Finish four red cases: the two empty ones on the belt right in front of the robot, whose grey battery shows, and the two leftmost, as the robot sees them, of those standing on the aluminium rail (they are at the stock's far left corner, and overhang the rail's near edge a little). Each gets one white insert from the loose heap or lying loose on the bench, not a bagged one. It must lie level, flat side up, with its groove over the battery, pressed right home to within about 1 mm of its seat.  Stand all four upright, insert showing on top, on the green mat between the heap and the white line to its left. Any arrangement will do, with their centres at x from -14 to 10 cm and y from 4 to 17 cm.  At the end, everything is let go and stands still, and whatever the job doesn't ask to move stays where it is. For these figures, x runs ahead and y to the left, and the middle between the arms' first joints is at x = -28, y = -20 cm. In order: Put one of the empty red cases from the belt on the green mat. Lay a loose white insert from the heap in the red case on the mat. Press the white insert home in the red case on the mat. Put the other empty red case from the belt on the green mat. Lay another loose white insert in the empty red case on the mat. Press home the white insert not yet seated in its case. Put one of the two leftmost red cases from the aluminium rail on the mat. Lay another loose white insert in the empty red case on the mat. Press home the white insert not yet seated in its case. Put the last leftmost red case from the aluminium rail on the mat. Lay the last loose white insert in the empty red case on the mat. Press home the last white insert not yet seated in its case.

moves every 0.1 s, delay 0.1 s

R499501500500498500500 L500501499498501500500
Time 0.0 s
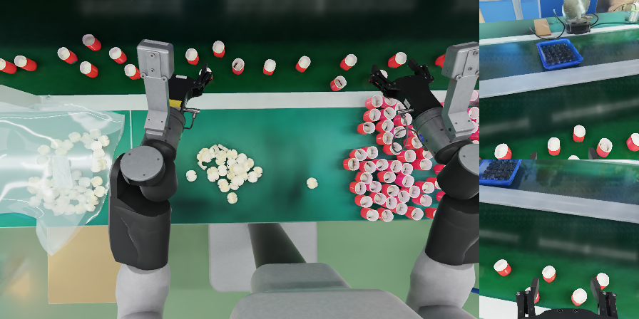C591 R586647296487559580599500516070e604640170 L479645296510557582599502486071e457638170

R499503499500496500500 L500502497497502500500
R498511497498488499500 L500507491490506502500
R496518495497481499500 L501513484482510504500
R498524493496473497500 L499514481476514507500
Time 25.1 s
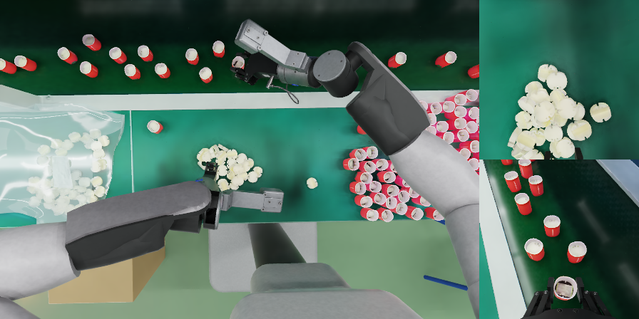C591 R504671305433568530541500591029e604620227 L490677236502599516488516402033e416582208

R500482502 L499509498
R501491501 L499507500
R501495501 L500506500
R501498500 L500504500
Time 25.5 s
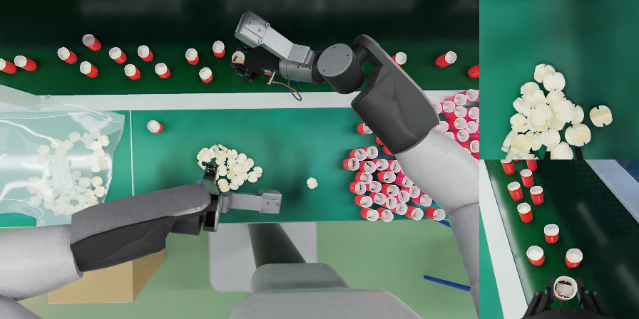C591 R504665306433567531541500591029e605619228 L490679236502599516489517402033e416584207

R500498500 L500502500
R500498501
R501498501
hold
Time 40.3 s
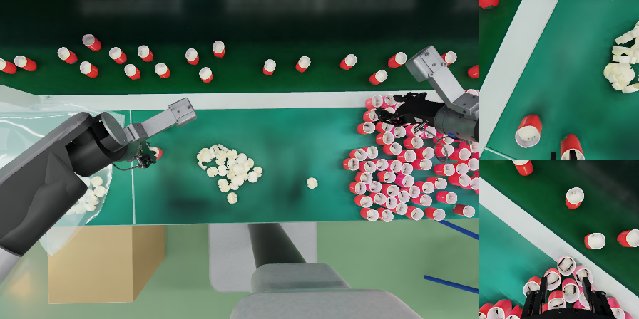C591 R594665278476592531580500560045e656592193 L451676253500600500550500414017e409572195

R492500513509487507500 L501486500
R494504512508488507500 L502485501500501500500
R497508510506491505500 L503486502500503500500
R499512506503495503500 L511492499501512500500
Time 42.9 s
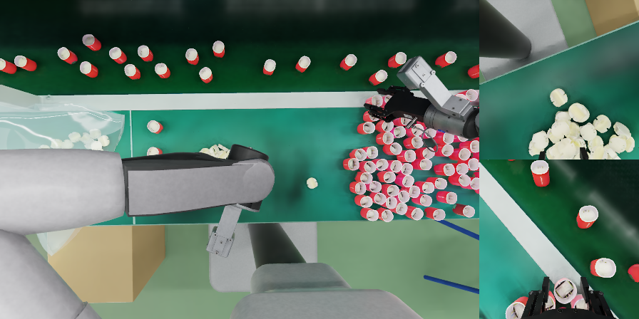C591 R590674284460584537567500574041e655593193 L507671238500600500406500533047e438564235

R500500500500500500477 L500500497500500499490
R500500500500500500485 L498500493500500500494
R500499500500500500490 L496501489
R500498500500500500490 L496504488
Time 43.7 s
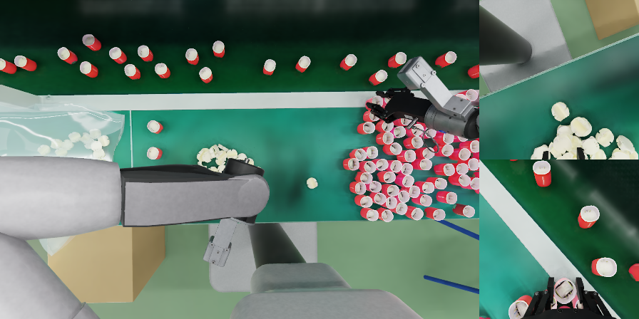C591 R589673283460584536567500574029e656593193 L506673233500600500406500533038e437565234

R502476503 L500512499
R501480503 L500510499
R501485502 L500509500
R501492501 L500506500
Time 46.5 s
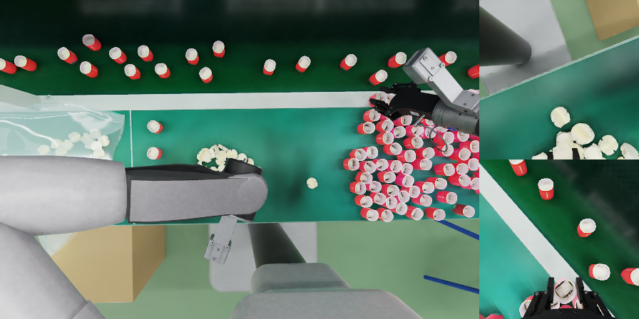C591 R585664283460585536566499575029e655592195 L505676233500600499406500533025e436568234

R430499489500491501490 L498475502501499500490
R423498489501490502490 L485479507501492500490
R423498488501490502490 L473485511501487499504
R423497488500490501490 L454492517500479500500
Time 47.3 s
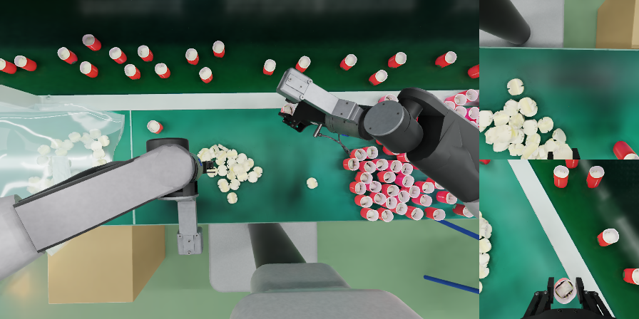C591 R529665276453584525546500589029e629614218 L478666243500600500401500489025e416563210

R425498488500490501490 L432500525501469500490
R425498488501490500490e445498530 L432500524501469500490e489512465
R426498488501490500490e443492528 L432500524500469500504e493510474
R427497489501490500490 L438500522500471500500
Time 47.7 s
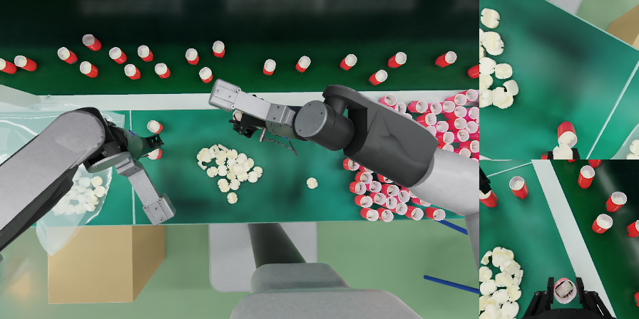C591 R500665272449584518535500594029e607616229 L451666253500600500415500448025e410566194

R428498489500491500490 L443500520500474500490
R435499489500492500490 L462500514500483500490
R444500491501492500490 L476500509500490501504
R465506494501495500490e469482509 L491500504500496500500
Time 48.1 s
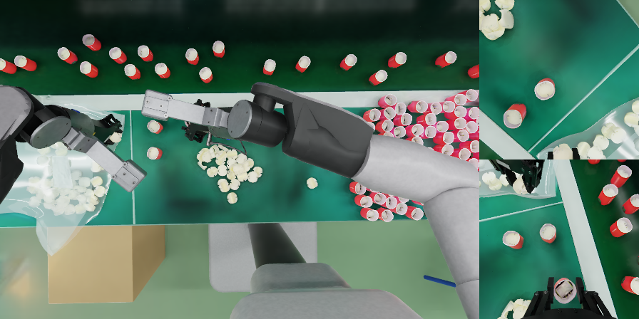C591 R473665269447584512523501597029e586612236 L432666260500600500435500424025e409567191

R481511497e483487506 L498500502500498500490
R495518502
R498520500 L501500500500500500504
R500519498
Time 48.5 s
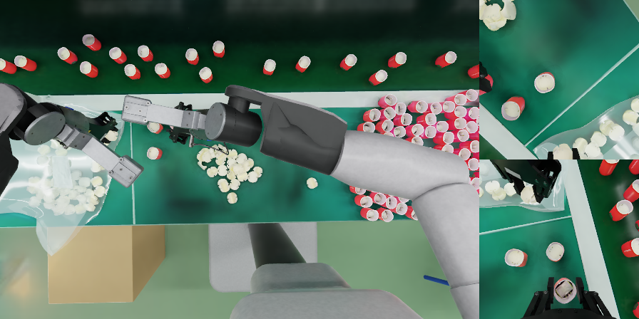C591 R466669268446583512521500598029e578608238 L431666261500600500437500422025e409567191

R500517496 L501499500500500500490
R499511497
R500507497e498495503 L501500501501500500504
R499502498e499495503
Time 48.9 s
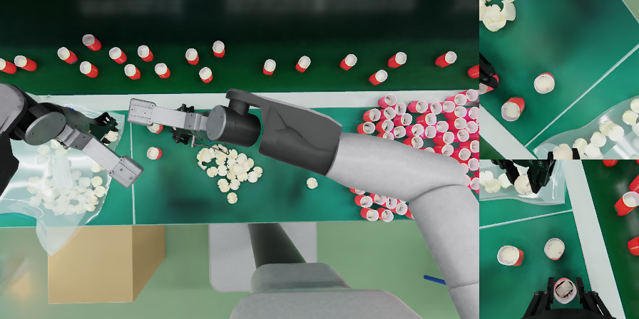C591 R466675268446584511521501598029e578609237 L431666261500600500437500423025e409567191

L500500500500500500490
hold
L500500500500500500504
hold
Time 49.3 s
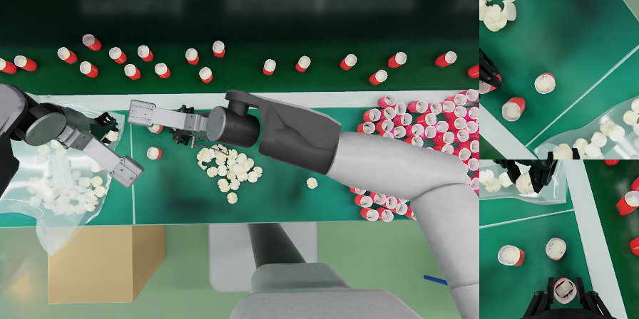C591 R466675268446584511521500598029e578608237 L431666261500600500437500423025e409567191

R500500499500499499514 L500500500500500500490
R500500499500499500510
R501498500500499500507 L500500500500500500504
R502497499
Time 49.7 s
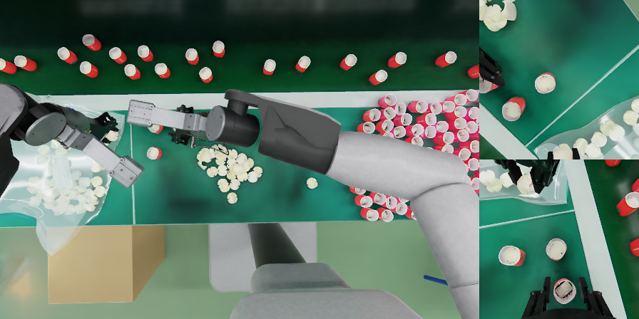C591 R466675268447584511520500598038e578608238 L431666261500600500437500423025e409567191

R506488499 L500500500500500500490
R510480498
R521476501501503500500 L500500500500500500504
R531477502500505500500e532496505
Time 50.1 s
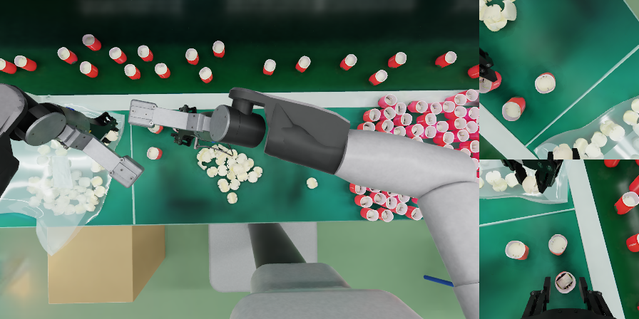C591 R469670267447584511520500598038e582608238 L431666261500600500437500423025e409567191

R548486502499509499500e545503499 L503500501499498499490
R564492508501513497500 L506499501499496498490
R571499505499515498500 L518499503496487494504
R573502503497515498500 L531498505493479489500
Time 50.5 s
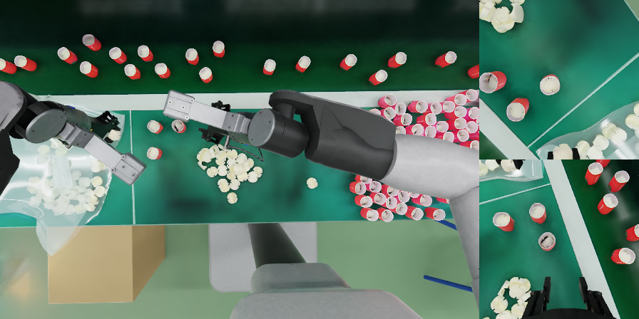C591 R490664269452585519535498594038e599610236 L434666261504600498442501419025e409567192

R574503504497516498500e555508474 L543497509492471484490
R574502505498516498500e555500474 L550497510493465481490
R576503506498516497500 L546498510496468481504
R576503506498516497500 L540499507498473483500
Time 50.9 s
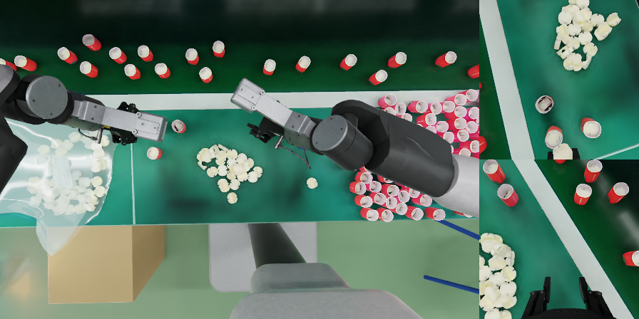C591 R520664271460587527555500584038e620613225 L453664265530595496483501402025e410567197

R576503505498516497512 L526500503498482489490
R576503506498516498512e550473472 L514501500499490494490
R576503506497516498508e548465473 L506500500500496498504
R579502507498516496500 L501501498
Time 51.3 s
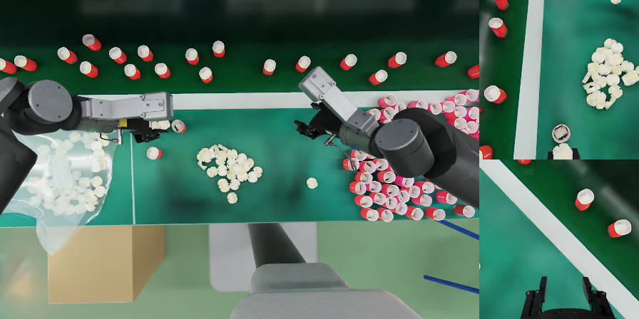C591 R549665273468589532572501569048e639607212 L462664267544590503506500400025e410568195

R577500508498516497500 L500500499500500500490
R577502505497516498500
R576502506497516497500 L500500500500500500504
R575502506497516497500
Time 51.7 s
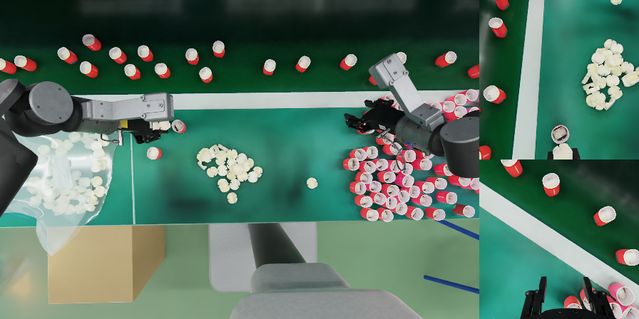C591 R579665275479591535586501551049e653594200 L462664267544590503506500400025e410568195

R560501505498513498500 L500500500500500500490
R547501503498510498500
R525502501499506500500 L500501499500500500504
R512501501
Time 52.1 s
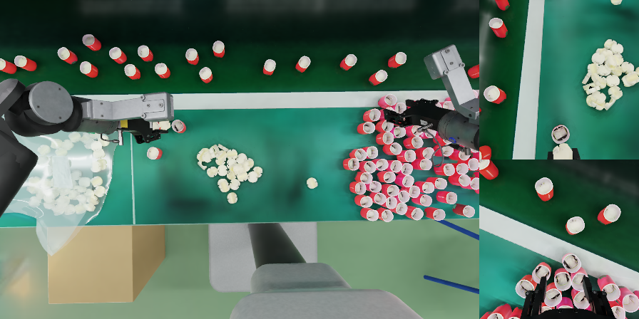C591 R601665277486593535593500537049e658586192 L463664267544590503506500400025e410568195

R503501499 L500500500500500500490
hold
L500500500500500500504
hold
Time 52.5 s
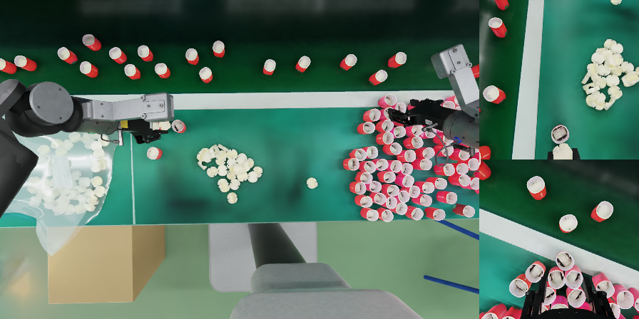C591 R602665277487593535594500535049e658584191 L463664266544590503506500400025e410568195

L502500500500500500490
L504500501
L511504502500501500504
L516507502500502500500
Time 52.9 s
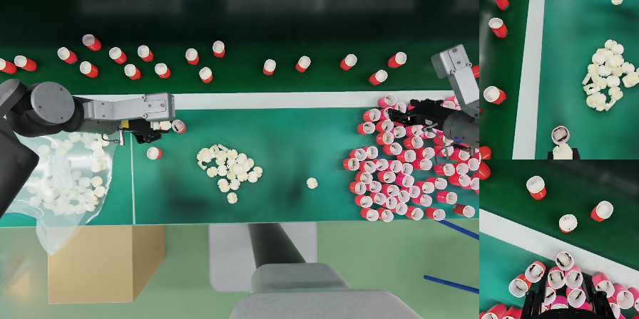C591 R602665277487593535594500535049e658584191 L463664267543590503507501400025e410568196

L514511500499503500490
L509513500
L504510500500500500504
L501506499
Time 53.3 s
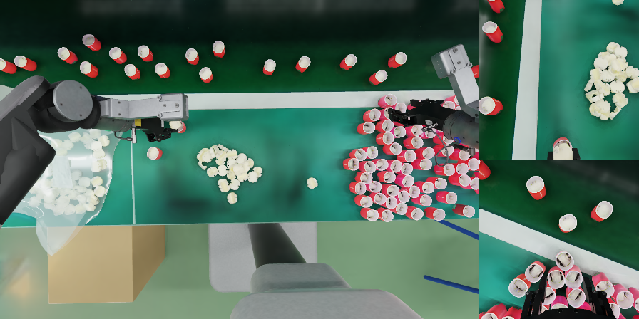C591 R602665277487593535594500535049e658584191 L468668268543590502504501400025e411569200

L500506498499500499490
L500507499
L500507499500500500504
L501506499
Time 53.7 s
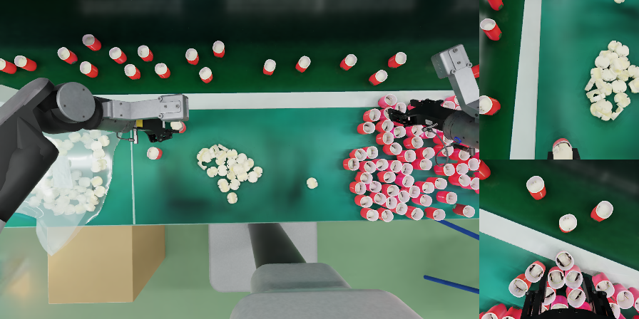C591 R602665277487593535594500535049e658584191 L468670267544590502505500400025e411570201

L500504499500501502490
L498502499499501504490
L500501500499500510504
L501501500499500515500
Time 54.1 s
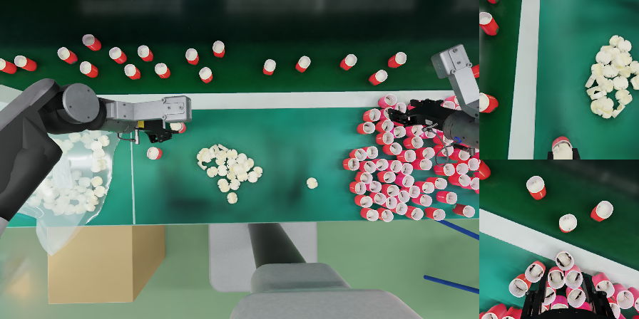C591 R602665277487593535594500535049e658584191 L467672267539592502505500400025e412569202

L505500500499502516490
L504500501499501516490
L505500500500501515504
L504501500500502515500e510500520
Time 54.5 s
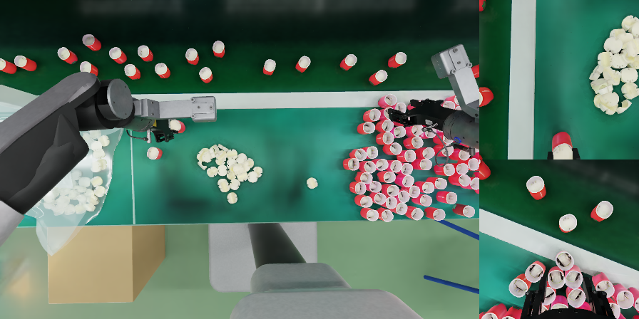C591 R602665277487593535594500535049e658584191 L467673267516599501505500400025e415568208

L504501500499502512490
L505501499499501509490
L502501499499500505490
L502501499500501501504
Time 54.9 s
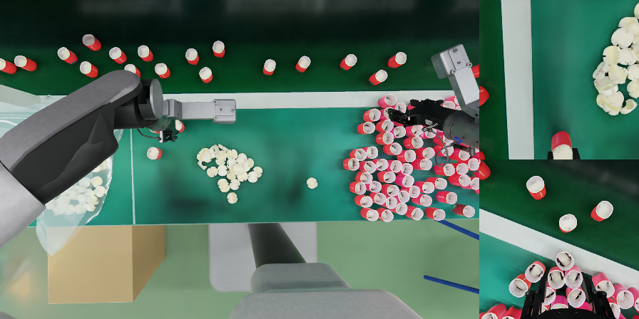C591 R602665277487593535594500535049e658584191 L467673267500600500504500400025e418567214

hold
L500500500500500500490
hold
hold
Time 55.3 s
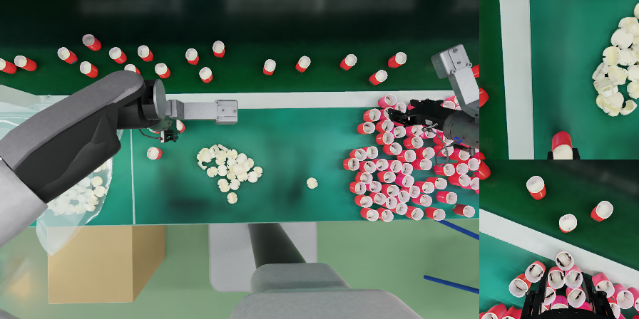C591 R602665277487593535594500535049e658584191 L468673267500600500504500400025e419567215

L500500500500500500514
L500500500500500500513
L500499500500500500510
L501497500
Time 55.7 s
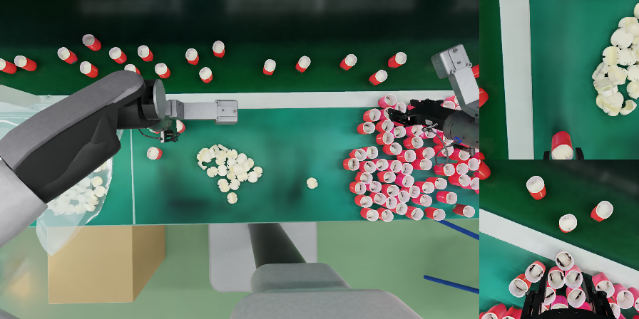C591 R602665277487593535594500535049e658584191 L468673267500600500504500400036e419567215

L501494500
L500492500
L499495504500500500480
L498497507500500500480
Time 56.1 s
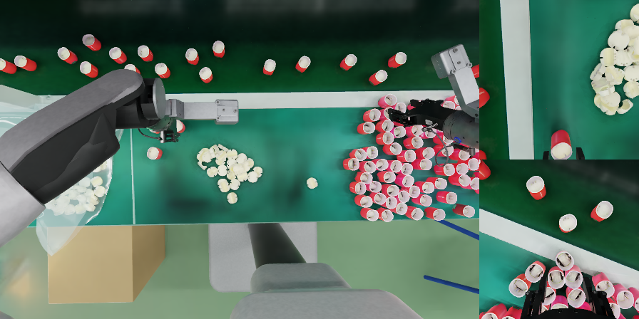C591 R602665277487593535594500535049e658584191 L468671267500600500504500400034e418566215

L498499509500500500487
L498499509
L499500506
L500501502
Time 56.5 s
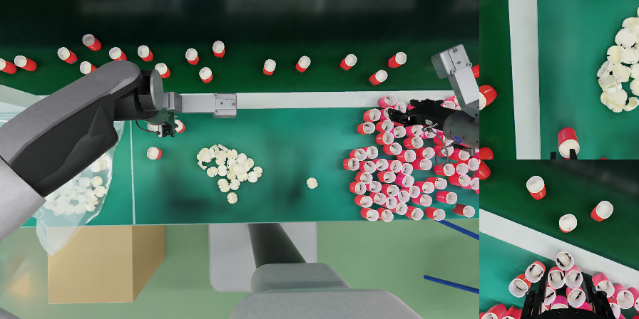C591 R602665277487593535594500535049e658584191 L467671270500600500504500400018e419566216

L501505500
L501507500
L501510500
L501511500
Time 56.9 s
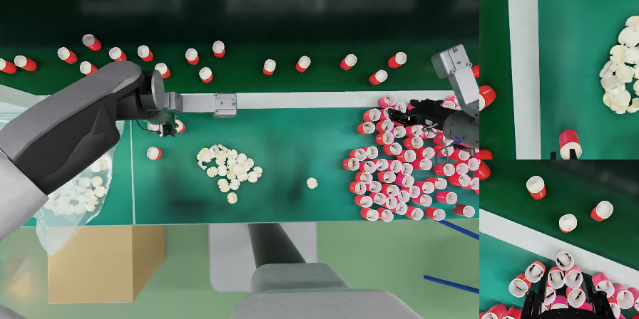C591 R602665277487593535594500535049e658584191 L467673270500600500504500400018e420567217

L500510500
L500508500
L500505500
L501503500
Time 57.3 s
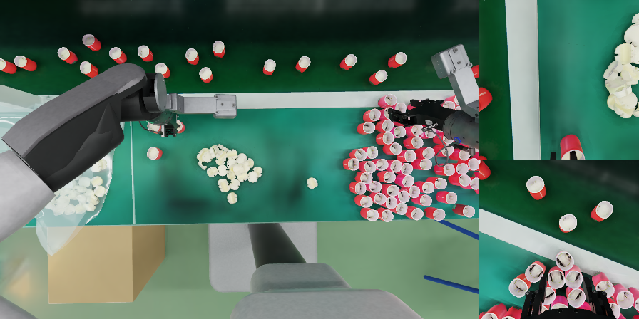C591 R602665277487593535594500535049e658584191 L467676270500600500504500400018e420568218

L501502500
L501502500
L500502500
L500502500
L500502500
L500502500
L500502500
L500502500
L500502500
L500502500
L500502500
L500502500
L500502500
R499500502501500500491 L500501500
R499500503502500501491 L500499500
R496501510507500503494 L500492500
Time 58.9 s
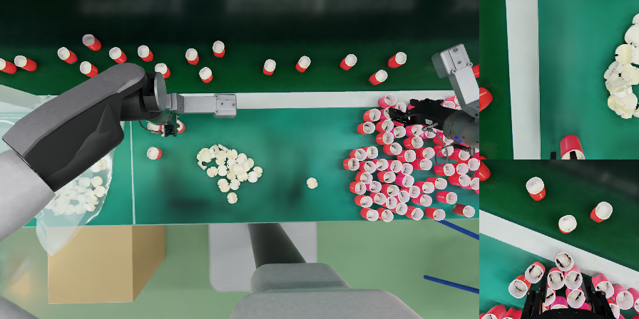C591 R602665277486592536594500535044e658584191 L467676270500600500504500400018e420568218

R495501515511500504500 L500486500
R494506511509499504500 L501485500
R495509508507499503500 L502487499
R498513504504500501500 L512492491501505500500
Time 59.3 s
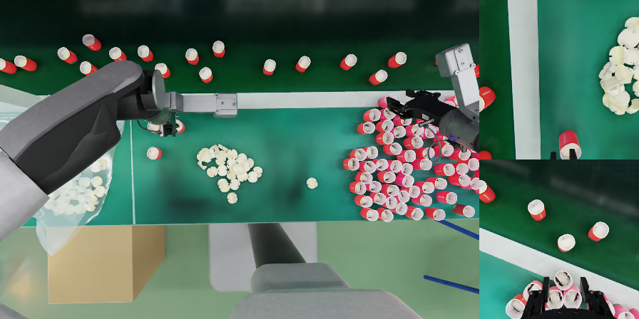C591 R600665284482585549593500535041e659584190 L467672270500600499504499400017e420567217

R498517499 L522496485501508500500
R498517498 L537499473500513500525
R498517499 L547500466500517500525
R498514499 L554500460499520500517
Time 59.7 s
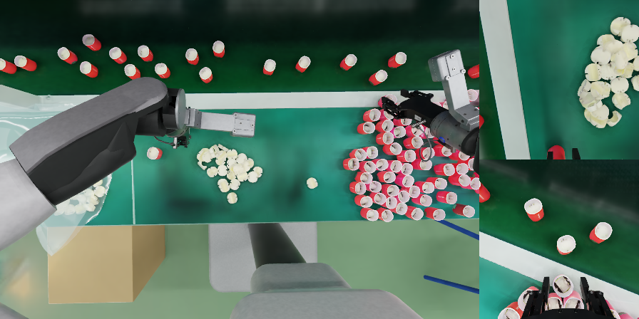C591 R600671284481584551594499535041e658586190 L478670262500600501490501400033e421566219

R498511498 L555500459499520500500
R499506499 L554501460500520500500e521511525
R499503499 L553501461500519499500e525513527
L544504466499515499500
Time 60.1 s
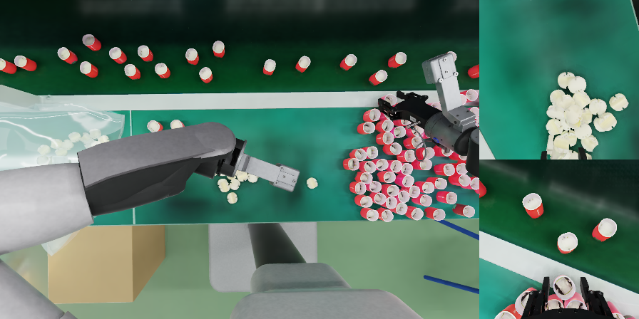C591 R600674284481584551594499535041e657588191 L499671247499600501464500407043e429568227

L534506475499512499500
L519505487500507500500
L509502494500503500500
L503500499
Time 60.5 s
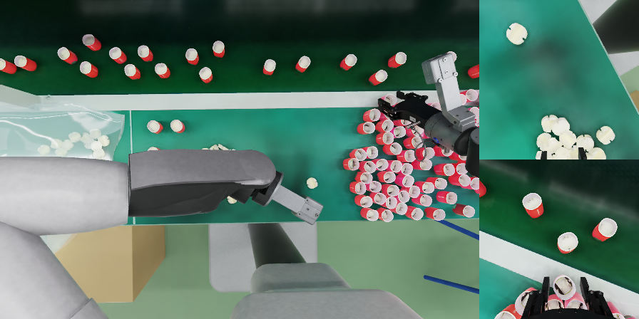C591 R600675284481584551594500535041e657588191 L510672238500600500451500413043e436571234

hold
hold
hold
R500500500500500500477 L502500499501500499490
R500500500500500500477 L503500499502500499490
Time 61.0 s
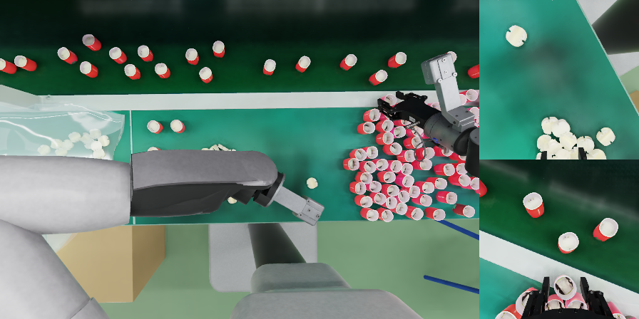C591 R600675284481584551594500535037e657588191 L510672238500600500451500413041e437572234

R500500500500500500485 L506500496504500498493
R500500500500500500490 L510501495506500496500
R500498500500500500490 L510504492506500496500
R500497500500500500490 L508506493505500497500
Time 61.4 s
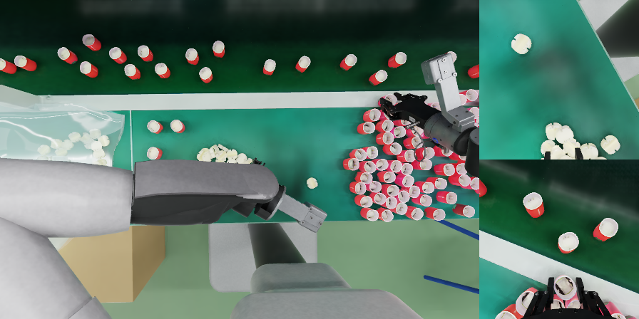C591 R600675284481584551593500535028e657588191 L513673237504600507451508413033e436574234

R500491500 L505509494
R501484501 L502510497
R501478503 L500511499e505502504
R501476503 L500511500e505501504
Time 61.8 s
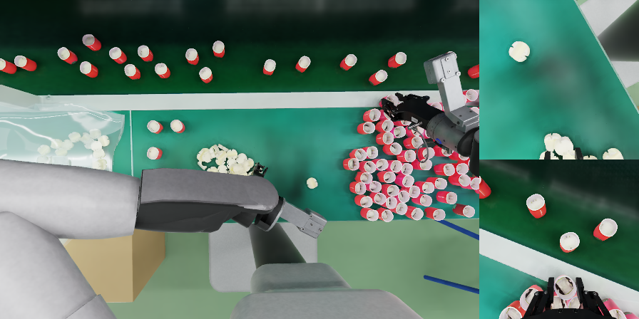C591 R599671283481585550593500536028e658586190 L515676235506599510452512413033e437579234

R501480503 L499510501
R501484503 L499508500
R501491502 L499505499
R501495502 L500503500
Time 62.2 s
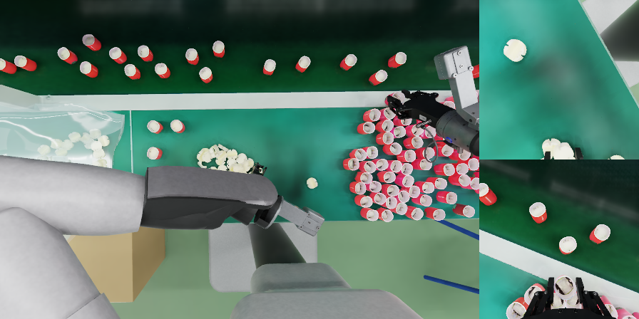C591 R599665284481584550593500536028e659584189 L515680235506599510452512413033e438579234

R501497501
R501497501
R501498502
hold
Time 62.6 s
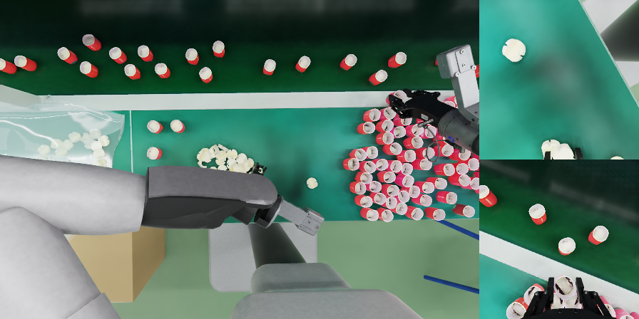C591 R600664284481584551593500536028e659584189 L515680235506599510452512413033e438580234

hold
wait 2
L500500500500500500485
L500500500500500500485
L500500499500500500490
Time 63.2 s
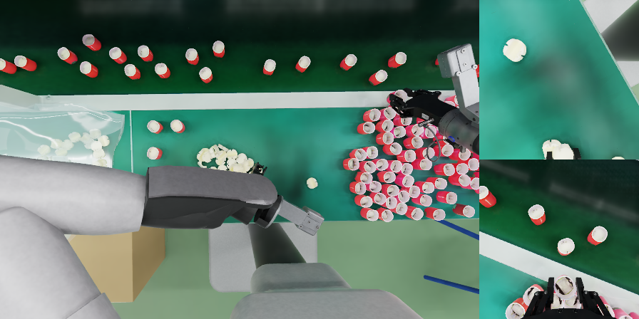C591 R600664284481584551594499535028e659584189 L515680236506599511451512413027e438580234

L500500499500500500493
L500500499500500500493
L500500499500500500493
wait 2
R496500499 L500498499
R493500498500499500490 L499496500499500501490
R475500493500494501490 L499488501497500502490
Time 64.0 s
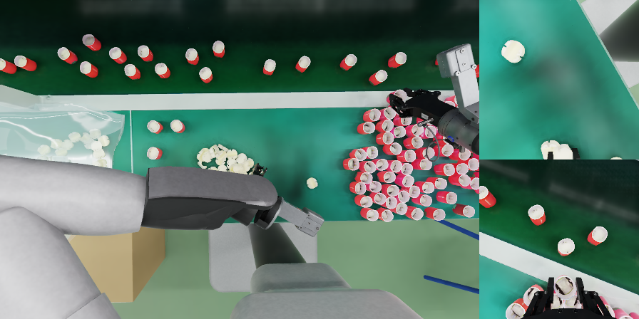C591 R599664284481584551594499535028e658584190 L515680235506599510451511413025e438579235

R461500489500491500490 L501480504497500502504
R442500483500488501490 L501473506497500502500
R432500482500486501490 L499470505496501502490e504467505
R427500480500484501490 L486475511497506502490e496460497
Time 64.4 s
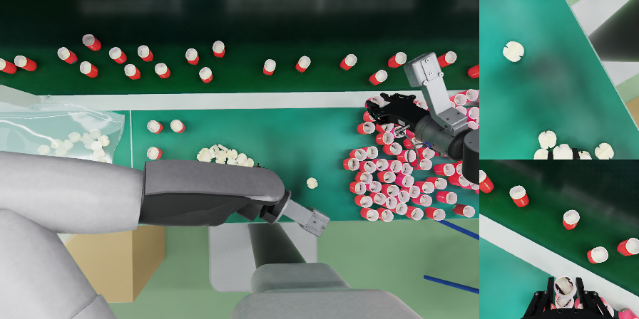C591 R583664280475584548588499547028e656590194 L514672234502600502451503413025e438573235

R426499480500484501490 L472481517499511502504
R426499480500484501490e470538526 L451490521500515502500
R425498480500484502490e465536528 L439495524501519501490
R425499479499485502490 L430498525501520501490
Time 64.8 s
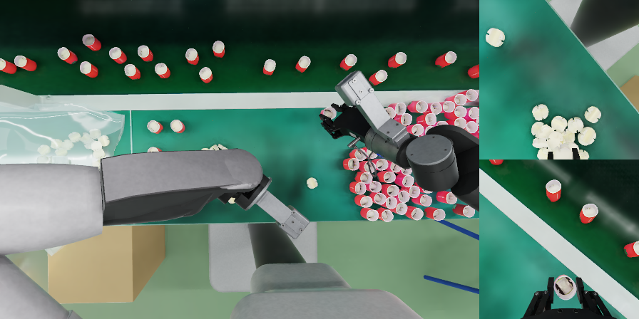C591 R554664273465584541576499566028e646604205 L501667239501600499434500425025e432559229

R427500480500485501490 L429498526501520500504e457503445
R427498481500485501490 L429498526501520500500e460516444
R428499481500484500490 L431499525501519499490
R428498481500484501490e451503538 L431499525501520500490
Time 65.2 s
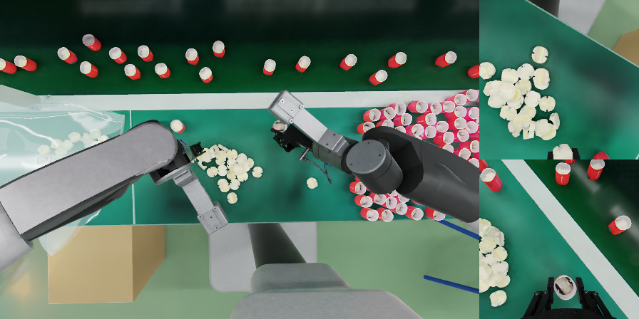C591 R526665266457584533560500580028e629614217 L474666248500600499412500452025e417558210

R428499480500485501490e450495537 L430499525501520500504e485516467
R430499482501485500490 L435499523501518500500e489519474
R428499481501484500490 L441500520501516500490
R430499481501485500490 L460500514500511500490
